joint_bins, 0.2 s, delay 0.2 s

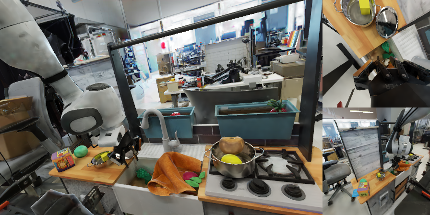R joints 7 55 -4 -108 52 172 74, 613 -7 152, 21 9 -97, 86 -50 13, 46. Camera 188 -407 537, 85 42 -31, 38 -90 -20

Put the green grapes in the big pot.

118 134 139 132 129 136 118 132
